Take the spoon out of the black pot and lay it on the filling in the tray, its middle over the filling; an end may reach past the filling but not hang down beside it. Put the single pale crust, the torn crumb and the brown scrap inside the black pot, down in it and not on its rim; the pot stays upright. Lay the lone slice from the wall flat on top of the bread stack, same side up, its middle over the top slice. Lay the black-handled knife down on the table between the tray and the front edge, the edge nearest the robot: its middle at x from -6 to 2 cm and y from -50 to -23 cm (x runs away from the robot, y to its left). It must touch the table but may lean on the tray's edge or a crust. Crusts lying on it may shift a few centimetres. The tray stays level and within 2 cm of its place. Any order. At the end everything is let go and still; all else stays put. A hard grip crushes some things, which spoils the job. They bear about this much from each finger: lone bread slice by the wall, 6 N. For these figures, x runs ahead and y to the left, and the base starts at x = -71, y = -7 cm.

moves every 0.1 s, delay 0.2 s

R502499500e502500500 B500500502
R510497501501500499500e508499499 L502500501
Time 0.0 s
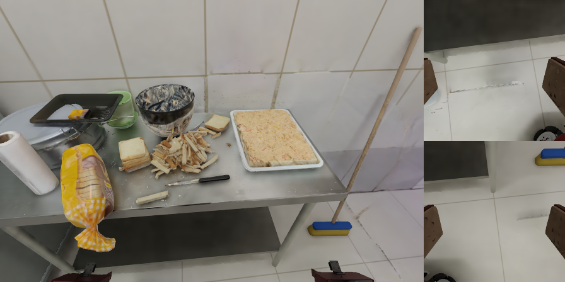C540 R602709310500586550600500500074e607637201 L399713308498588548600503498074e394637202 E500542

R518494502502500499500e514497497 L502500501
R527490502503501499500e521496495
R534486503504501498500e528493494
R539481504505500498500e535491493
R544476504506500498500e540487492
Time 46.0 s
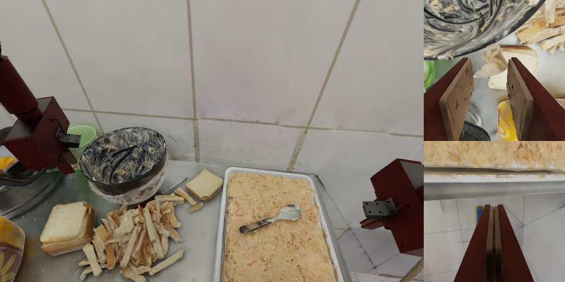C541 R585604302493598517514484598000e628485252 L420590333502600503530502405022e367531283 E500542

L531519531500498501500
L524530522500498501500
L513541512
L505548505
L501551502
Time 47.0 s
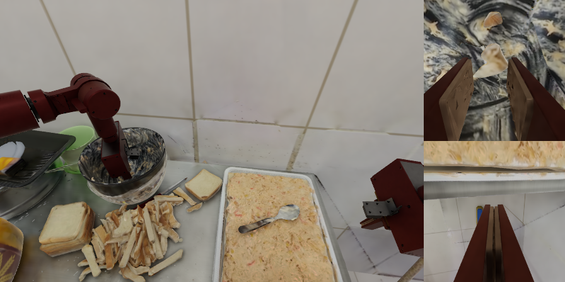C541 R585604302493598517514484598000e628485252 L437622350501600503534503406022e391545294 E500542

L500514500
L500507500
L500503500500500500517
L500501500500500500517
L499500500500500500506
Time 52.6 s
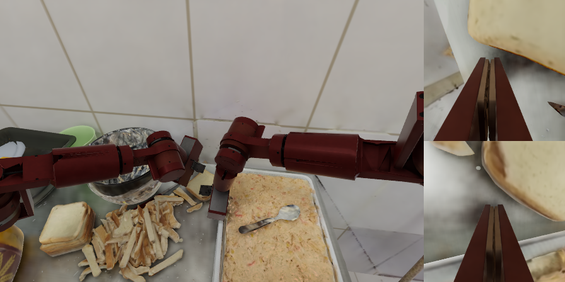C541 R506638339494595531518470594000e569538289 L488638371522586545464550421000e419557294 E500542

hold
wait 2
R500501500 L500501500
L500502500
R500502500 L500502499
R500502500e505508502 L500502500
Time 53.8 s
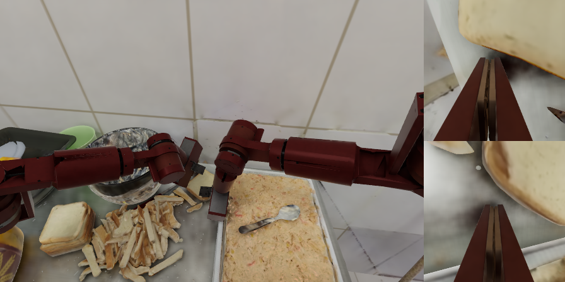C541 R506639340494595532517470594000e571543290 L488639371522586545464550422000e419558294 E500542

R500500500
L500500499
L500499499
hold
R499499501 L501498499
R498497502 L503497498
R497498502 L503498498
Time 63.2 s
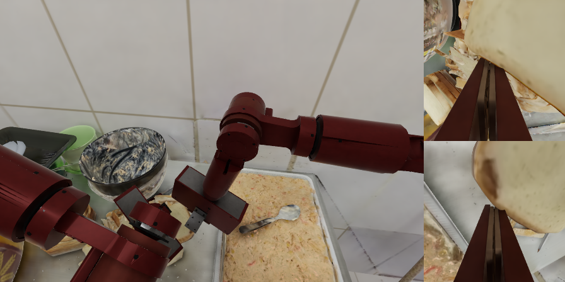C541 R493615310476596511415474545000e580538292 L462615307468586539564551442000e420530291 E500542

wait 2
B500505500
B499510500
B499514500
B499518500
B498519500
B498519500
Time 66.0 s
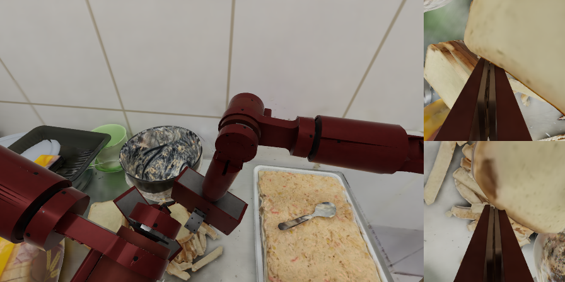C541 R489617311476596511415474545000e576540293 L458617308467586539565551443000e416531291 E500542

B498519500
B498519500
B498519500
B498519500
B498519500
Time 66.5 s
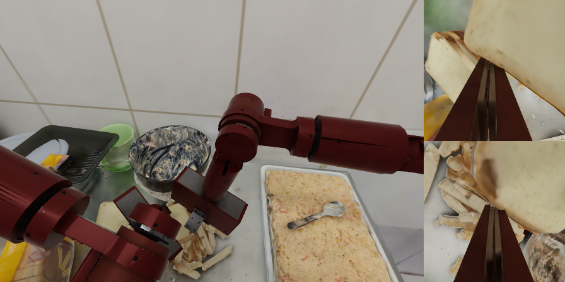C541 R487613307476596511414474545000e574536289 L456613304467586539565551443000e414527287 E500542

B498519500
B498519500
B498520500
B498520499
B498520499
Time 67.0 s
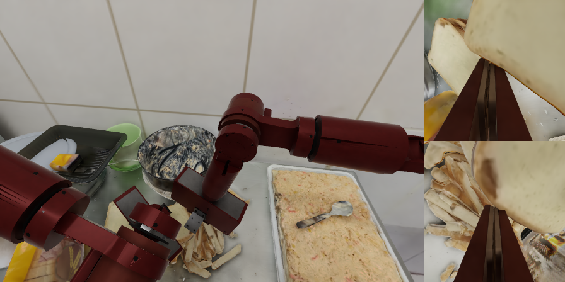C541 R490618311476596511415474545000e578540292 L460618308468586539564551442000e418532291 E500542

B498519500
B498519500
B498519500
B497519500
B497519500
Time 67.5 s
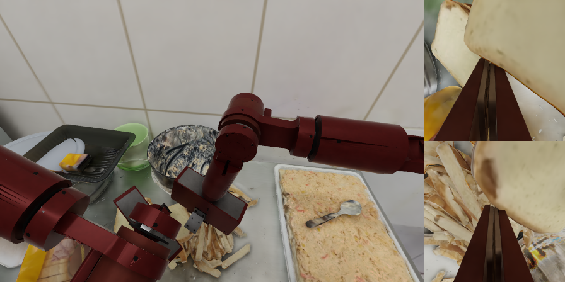C541 R484618310476596511415474545000e572541292 L454618307467586539565551443000e412532290 E500542

B498519500
B498519500
B498519500
B498519500
B498519500
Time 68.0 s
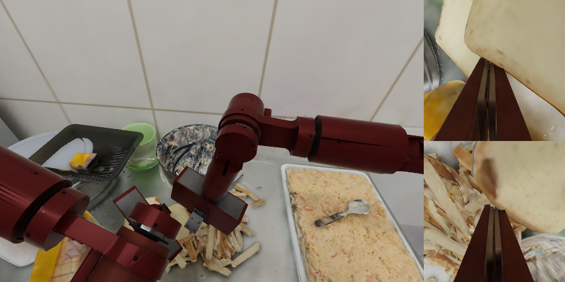C541 R491617311476596511415474545000e578539292 L460617308468586539564551442000e418531291 E500542

B498519500
B498519500
B498519500
B498519500
B498519500
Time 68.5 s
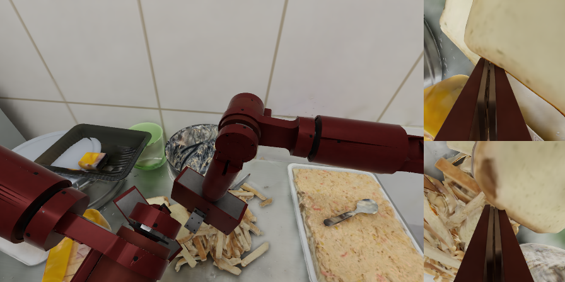C542 R489618309476596511415474545000e577541291 L459619306468586539564551442000e416533290 E500542

B498519500
B498520500
B498520500
B498515500
B498509500
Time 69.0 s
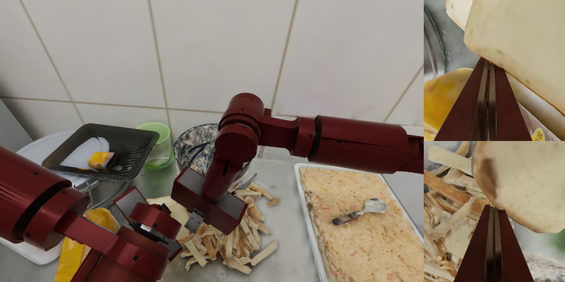C541 R490619306476596511415474545000e578542287 L459619302468586539564551442000e417533286 E500542

hold
hold
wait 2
R496502510499499501500 L496502510501499499500
R493504520 L492504520
R491505521 L491505523
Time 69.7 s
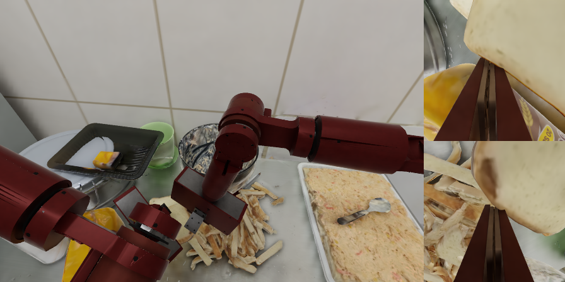C542 R488621308476596511415473545000e574545286 L457621304468586540564551442000e414536287 E500542

R491505520 L492506522
R493507516 L493507517
R494508512 L495508513
R496510507 L497509508
R498511504 L498510505
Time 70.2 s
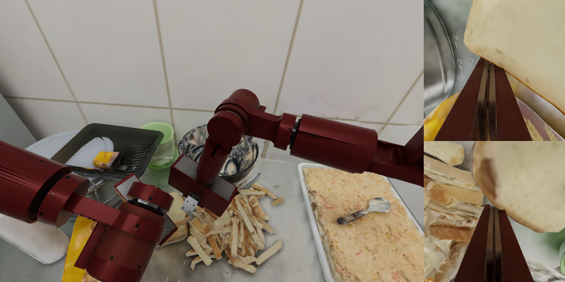C542 R484624317475596511415473545000e569548286 L454624314468586541564551443000e410537288 E500542

R499509501 L499509502
R499508500 L500508500
R500506500 L500506500
R500504500 L500504500
Re501507501 L500502500
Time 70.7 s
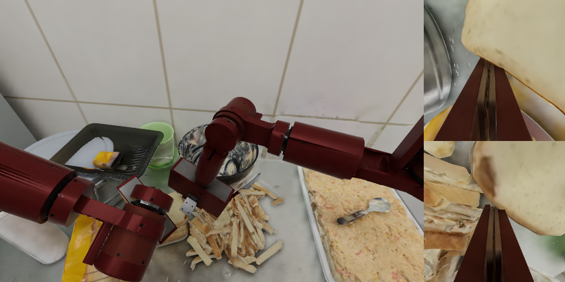C542 R483628319475596511415473545000e567552285 L453628316468586541564551443000e410540289 E500542

Re501506501
hold
hold
hold
hold
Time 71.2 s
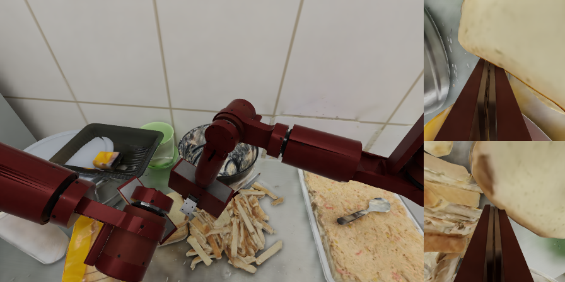C542 R483629319475596511415473545000e567554286 L453629316468586541564551443000e410541289 E500542

hold
R502500501 L499500499
R503500502 L497500498
R503499502 L497499498
R503497502 L497497498
R503494501 L497494498
R502492499 L498491497
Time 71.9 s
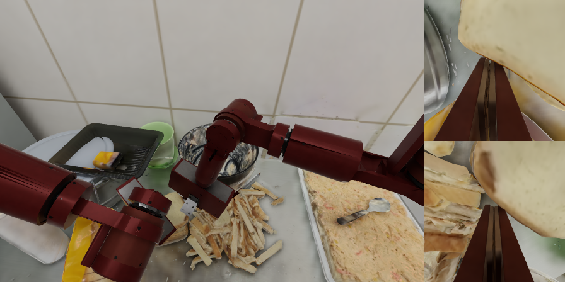C542 R483629319475596510415473545000e568553286 L452629315469586541564551443000e409540289 E500542

R502487495 L499486495
R502483493 L500483492
R504484486498505499514 L499480488496504499500
R507486480497510498507 L497479485492507499500
R509492472495517497500 L494479483487511497500
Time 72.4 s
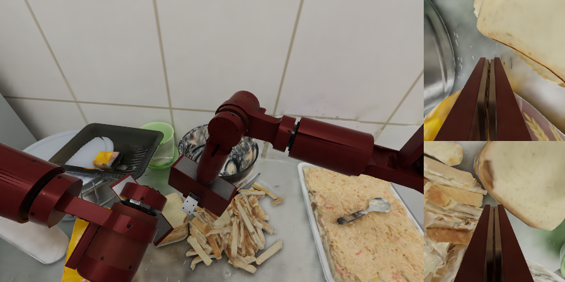C542 R484623316475596510416473547004e570550286 L452623312470586540564550441000e406537289 E500542

R511497468493522496500e502495500 L492480482483516495500
R514502464492526494515e500497500 L489480482480519493500
R515505461492530494516 L488481481479522491500
R514506460493531494515 L489484483482519491500
R514506460493530493510 L491486486485516491500
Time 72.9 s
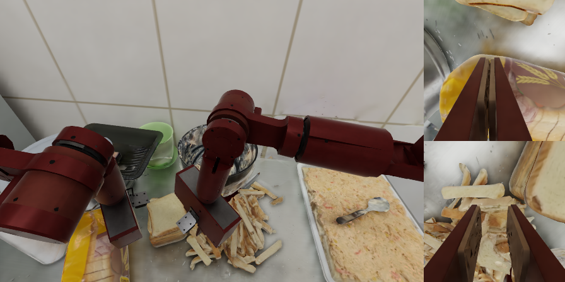C542 R490621298486599505446488583021e571546286 L448611302488598517540520411000e388533287 E500542

R512505466495526493509 L494491490490511493500
R510504471496522494507 L495494493494506496500
R507503480498515496505 L497497496497504498500
R505502487499509497500
R503501494500505499500
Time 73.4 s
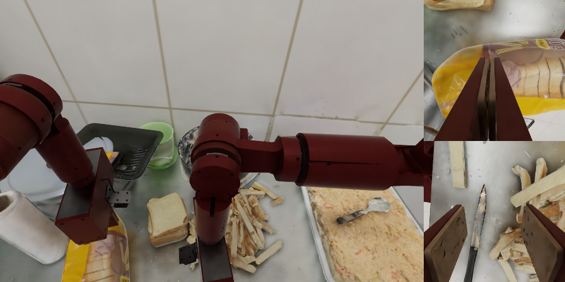C542 R495623282497600499486500599038e569544285 L445606298499600501524502403000e376536285 E500542

hold
hold
hold
hold
B500496496
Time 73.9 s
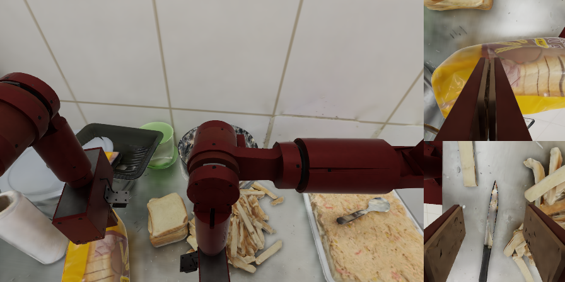C542 R496624279499600499492501600040e568544284 L445606298500600501523501403000e376536285 E500542

B500492492
B500487488
B500483487
B500482486
B500481485
B500481485
B501481485
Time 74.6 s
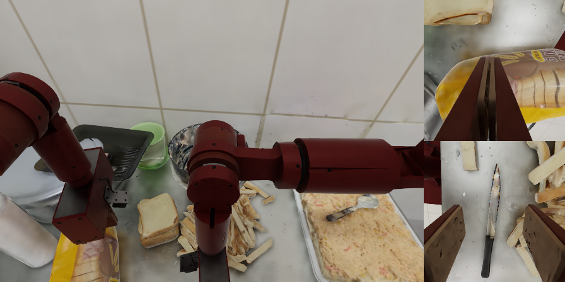C541 R507618285499600499490501600040e578538292 L455600303500600501525501403000e385530290 E500542

B501481486
B501482486
B500482486
B500482485
B500482485
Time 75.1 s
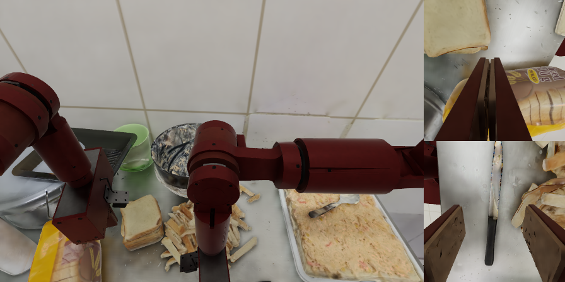C542 R505619282499600499490501600040e576539289 L453601300500600501525501403000e384531287 E500542

B501481485
B501481485
B501481486
B500481486
B500482486
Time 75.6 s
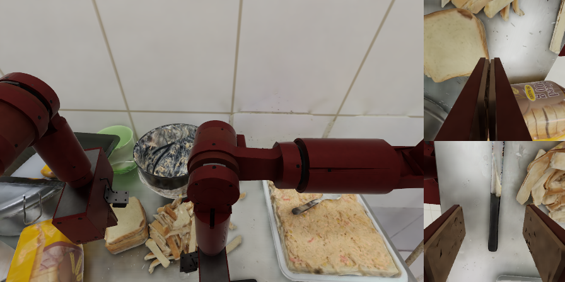C541 R497621287499600499491501600040e568541293 L445603306500600501524501403000e375534293 E500542

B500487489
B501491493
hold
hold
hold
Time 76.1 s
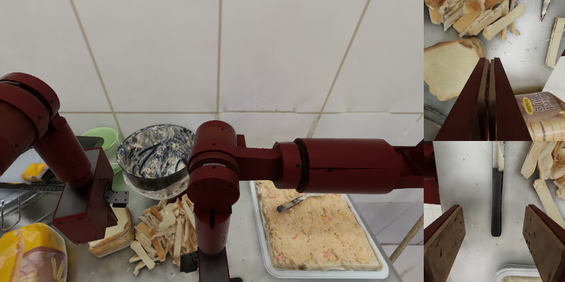C542 R504622280499600499490501599040e575543288 L452604298500600501525501403000e382535284 E500542

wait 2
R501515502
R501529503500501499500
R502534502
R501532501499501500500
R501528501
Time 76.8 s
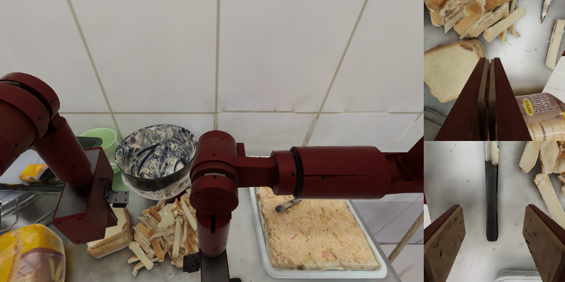C542 R504629282500600500491500600040e575546288 L451604298500600501526501403000e382535284 E500542

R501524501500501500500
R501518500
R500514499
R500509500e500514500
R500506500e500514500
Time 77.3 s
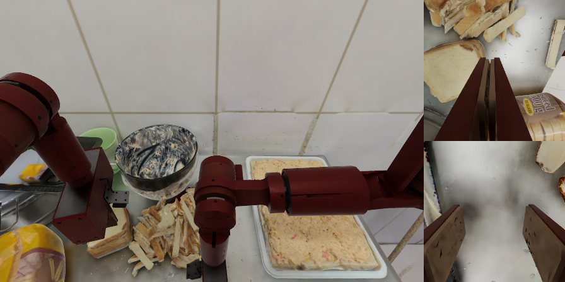C542 R505641282500600499492501600040e574553289 L451604298500600501526501403000e382535284 E500542

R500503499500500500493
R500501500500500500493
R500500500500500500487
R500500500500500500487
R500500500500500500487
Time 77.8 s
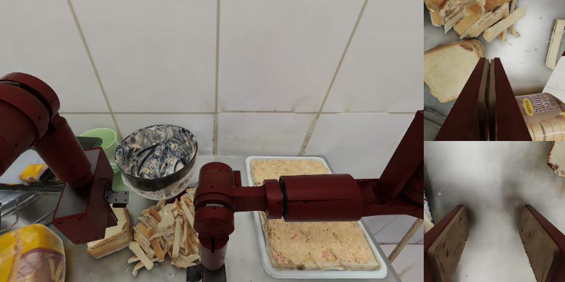C542 R504644282500600499492501600028e574557289 L451604298500600501526501403000e382535284 E500542

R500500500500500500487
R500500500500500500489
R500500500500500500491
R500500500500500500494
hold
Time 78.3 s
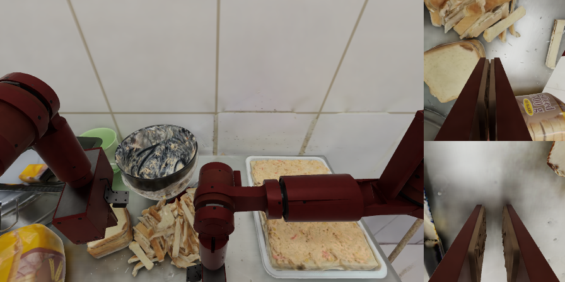C542 R504644282500600499492501600005e574557289 L451604298500600501526501403000e382535284 E500542

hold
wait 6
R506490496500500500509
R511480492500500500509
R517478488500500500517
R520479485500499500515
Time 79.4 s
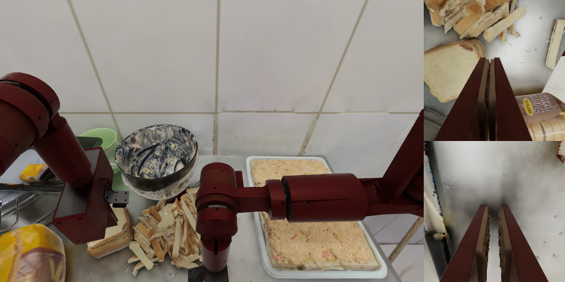C542 R506642280500600499492501600007e576556289 L451604298500600501526501403000e382535284 E500542

R521482485500499500517
R520484486500500500513
R515489490500500500509
R510493493500500500505
R505497497
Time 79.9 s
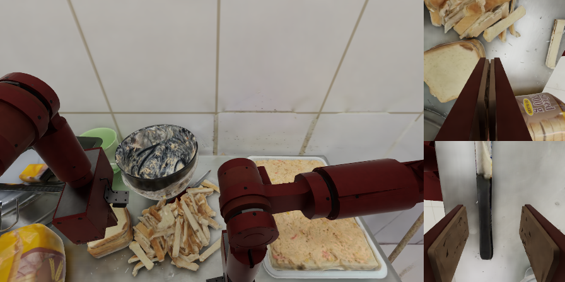C542 R517632273500600499491501600039e584549291 L451604298500600501526501403000e382535284 E500542

hold
hold
hold
R501512499
R502524499
R502525499500501500500
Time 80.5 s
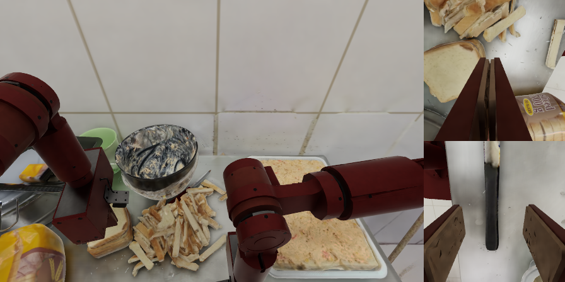C542 R518632272500600499491501600040e586549291 L451604298500600501526501403000e382535284 E500542

R502522499
R501516500
R500512500
R500508500
R500506499
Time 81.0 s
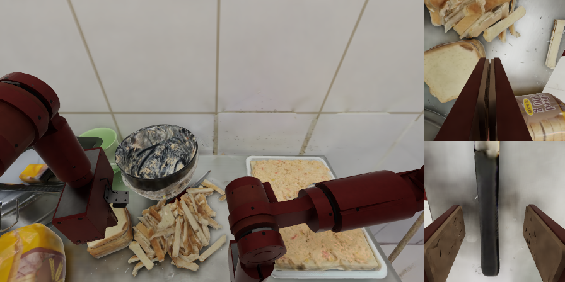C542 R519642272500600499493501600040e586553292 L451604298500600501526501403000e382535284 E500542

R499503500500500500493
R500501500500500500493
R500500500500500500487
R500500500500500500487
R500500500500500500487
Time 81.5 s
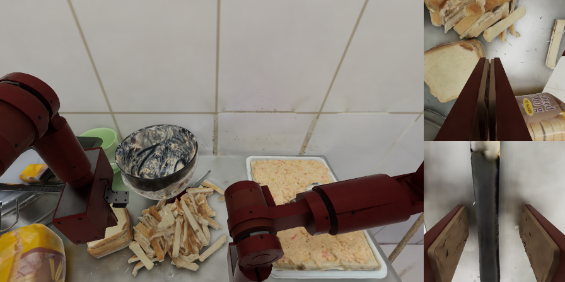C542 R519644272500600499493501600032e586555292 L451604298500600501526501403000e382535284 E500542

R500500500500500500487
R500500500500500500489
R500500500500500500491
R500500500500500500491
R500500500500500500495
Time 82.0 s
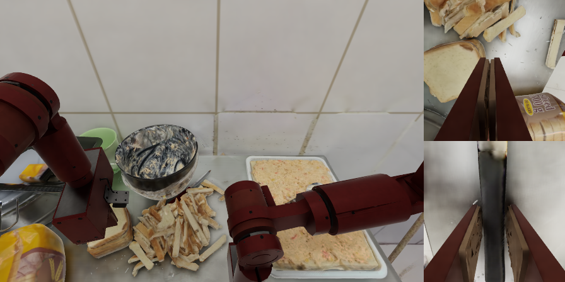C542 R519644272500600499493501600016e586555292 L451604298500600501526501403000e382535284 E500542

R500500500500500500495
R500500500500500500494
hold
hold
hold
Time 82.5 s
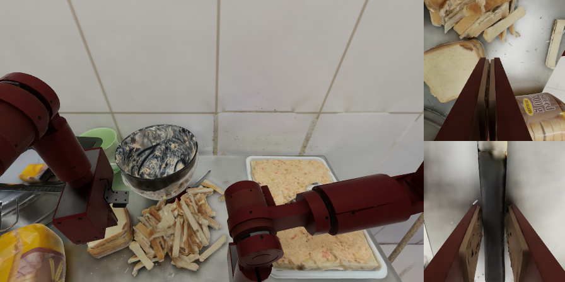C542 R519644272500600499493501600016e586554292 L451604298500600501526501403000e382535284 E500542

R502491500
R504481500
R513481500
R522484501
R534490502500502500490 L500501500500500500505
R543494502 L501501499500500500505
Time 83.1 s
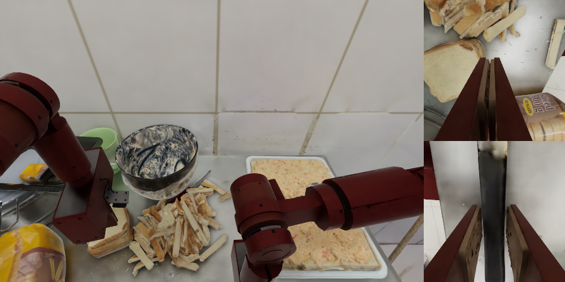C542 R524637272500600499492501600016e593550292 L451604298500600501526501403000e382535284 E500542

R548497502 L503507492500500502508
R551499502500502500490e547482494 L505514485499500503508
R552500501e548479490 L508522475498500505512
R552499502500502500490 L511529467497500507511
R552500502 L513535460497500508516
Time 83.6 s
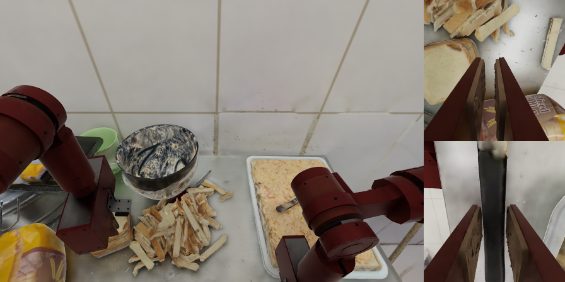C542 R546636272500600499495501600016e613544291 L453608293497600500526500404009e385536285 E500542

R551500501500502500490 L514538457497500509513
R544504501e540486480 L513533462497501508513
R538508501501502500490e531487481 L511528467497501507509e535520506
R526511501 L507520477498500505506e524518504
R518513500 L505514485498501503500
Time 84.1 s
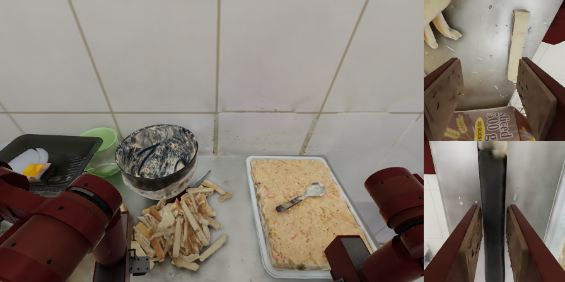C542 R571637273500600499498501600016e637539282 L460625274483598494527499404037e402540290 E500542

R509513500 L502506494
R502512501 L501502498
R500508500e493497504
R500504500e493493503
R499501500500500500520
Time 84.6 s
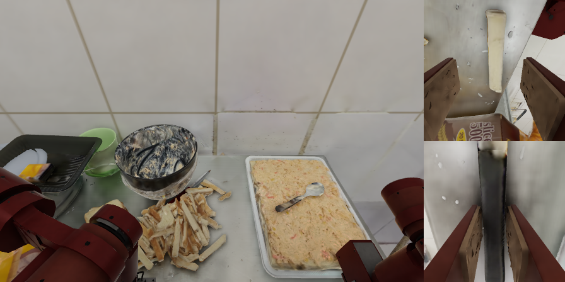C542 R578644273500600499498501600016e642539279 L461630268479597492526498404041e409545290 E500542

R500500500499500500520
R500500500500500500507
hold
hold
hold
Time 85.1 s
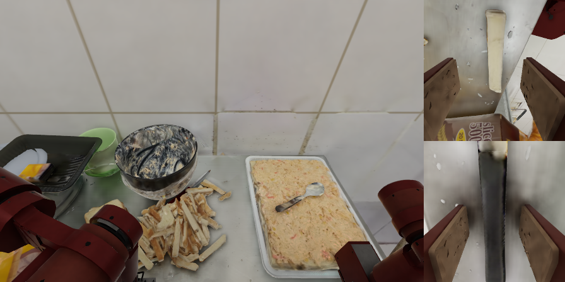C542 R577644273500600499498501600035e641538280 L461630268479597492526498404041e409545290 E500542

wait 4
R500488500 L495511497500500501500
R500475500 L491522495500500502500
R499468501 L491523495499500502500
R500466501e501470489 L493520496
R500469501e500470488 L495516497
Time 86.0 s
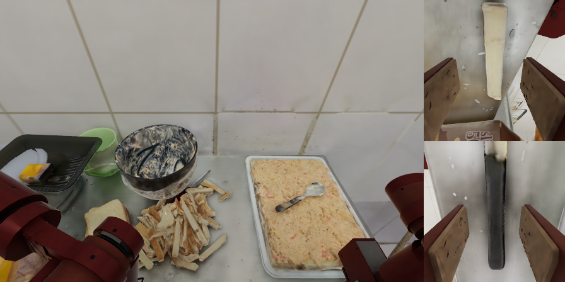C542 R577637273500600499498501600035e642534278 L460636267477597492526498404041e409548291 E500542

R500472502 L496512498
R500480501 L497508499
R500487500 L498505499e499512500
R500494500 L499502500500500501494e500510500
R500498500e497494499 L500501500500500501494
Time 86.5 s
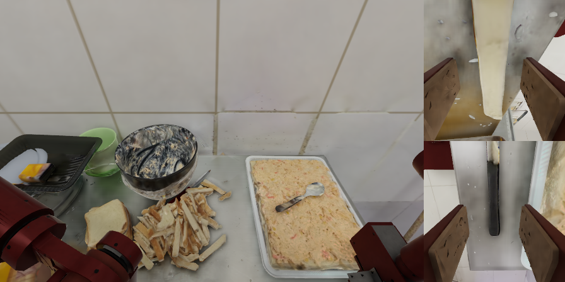C542 R577624274500600499498501600035e643523273 L457643266476597492526498404041e409553291 E500542

Re497495500 L500500500500500500489
L500500500500500500489
L500500500500500500489
L500500500500500500489
L500500500500500500489
